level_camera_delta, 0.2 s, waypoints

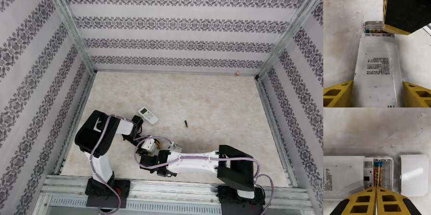R 37 843 209, 16 93 32, 91 0 -42, 0. L -36 860 264, 76 54 -37, -44 -1 -90, 53. Camera 872, -1 85 53, 100 1 0

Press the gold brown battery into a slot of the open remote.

R503505503501501498500 L497503502500498502485
